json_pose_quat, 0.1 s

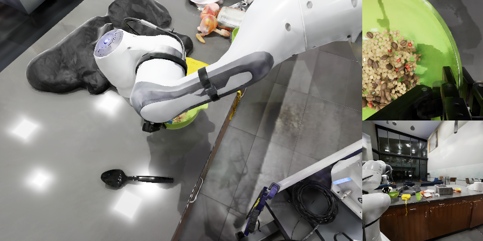R 394 517 112, -7 -23 -97, -71 70 -11, 6. Camera 36 618 746, 47 -21 -86, -43 -90 -1
{"arm": {"position": [0.394, 0.517, 0.112], "rotation": [0.078, 0.378, -0.918, 0.091], "gripper": 0.006}}

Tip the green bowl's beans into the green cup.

{"arm": {"position": [0.394, 0.518, 0.110], "rotation": [0.078, 0.378, -0.918, 0.089], "gripper": 0.000}}
